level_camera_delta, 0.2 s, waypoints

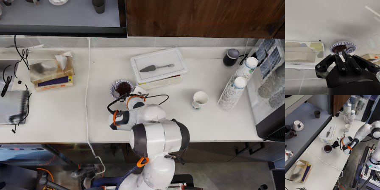R -85 1305 666, -20 76 62, -95 1 -31, 21. Camera 1384, 0 89 45, 100 0 0

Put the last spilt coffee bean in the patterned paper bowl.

R564509497504505502501
